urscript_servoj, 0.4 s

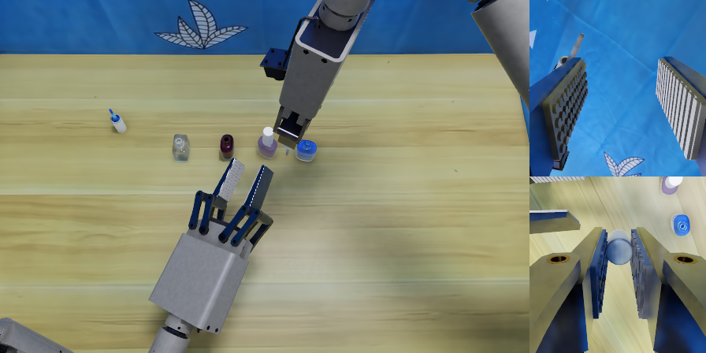R joints -15 82 67 -53 57 112 -21, 520 -100 227, -11 13 -99, 88 -44 -15, 14. L joints 11 104 40 -83 15 102 5, 484 -45 167, 91 -41 9, 39 76 -52, 41. Camera 271 -55 777, 33 -2 -95, -1 -100 2
servoj([-0.2703, 1.4357, 1.1649, -0.9266, 1.0029, 1.9532, -0.3696]) # right
rq_move(212) # right
servoj([0.1972, 1.8099, 0.6978, -1.4504, 0.2629, 1.7845, 0.0816]) # left
rq_move(126) # left

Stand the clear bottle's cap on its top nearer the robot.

rq_move(255) # right
servoj([0.1189, 1.8221, 0.8413, -1.4134, 0.3371, 1.7407, 0.4193]) # left
rq_move(122) # left
